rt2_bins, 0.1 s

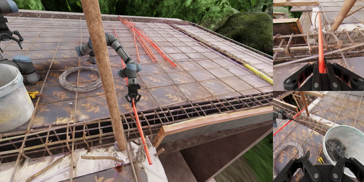R 371 -404 426, 49 2 -87, 0 -100 -2, 88. L 938 97 65, 52 -35 -78, -56 -83 0, 21. Camera 1401 -472 796, -49 61 -62, 72 68 10

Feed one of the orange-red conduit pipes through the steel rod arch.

0 128 128 128 128 128 128 0 130 126 128 128 128 128 255
